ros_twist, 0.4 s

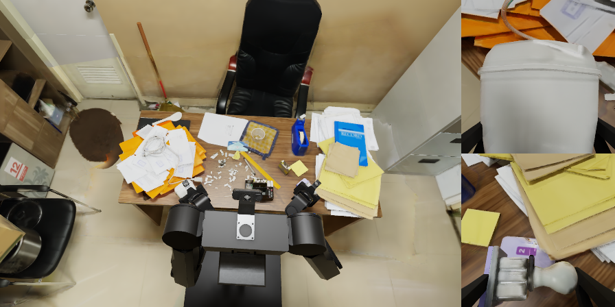R 297 -346 107, 58 -49 -65, -67 -74 -4, 70. L 232 257 104, 44 46 -77, 69 -73 -5, 86. Camera -159 48 1349, 46 1 -89, 6 -100 2

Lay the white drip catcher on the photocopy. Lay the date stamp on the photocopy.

right_twist: {linear: {x: 0.188, y: 0.191, z: 0.070}, angular: {x: -0.03, y: -0.03, z: 0.65}}
right_gripper: {position: 0.064}
left_twist: {linear: {x: 0.205, y: -0.052, z: 0.076}, angular: {x: 0.01, y: 0.01, z: -0.83}}
left_gripper: {position: 0.079}
